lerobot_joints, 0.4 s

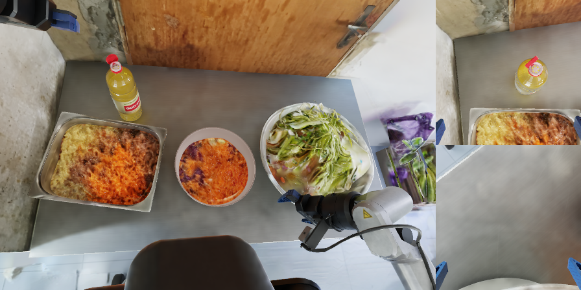R joints 41 -77 -48 -130 81 -82 -37, 216 -366 134, 10 25 -96, 56 78 26, 101. L joints 23 164 39 -54 -31 -73 -94, 532 223 494, 56 -7 -82, -14 -99 -1, 101. Camera 145 -5 876, 36 -17 -92, -7 -98 16
{"right_j1.pos": 40.6, "right_j2.pos": -77.3, "right_j3.pos": -47.5, "right_j4.pos": -129.9, "right_j5.pos": 80.8, "right_j6.pos": -82.2, "right_j7.pos": -36.9, "right_grip.pos": 100, "left_j1.pos": 23.3, "left_j2.pos": 164.0, "left_j3.pos": 39.0, "left_j4.pos": -54.0, "left_j5.pos": -31.3, "left_j6.pos": -72.5, "left_j7.pos": -93.6, "left_grip.pos": 100}

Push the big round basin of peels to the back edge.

{"right_j1.pos": 47.0, "right_j2.pos": -82.4, "right_j3.pos": -44.2, "right_j4.pos": -127.4, "right_j5.pos": 81.0, "right_j6.pos": -72.1, "right_j7.pos": -40.2, "right_grip.pos": 100, "left_j1.pos": 23.3, "left_j2.pos": 164.0, "left_j3.pos": 39.0, "left_j4.pos": -54.0, "left_j5.pos": -31.3, "left_j6.pos": -72.5, "left_j7.pos": -93.6, "left_grip.pos": 100}
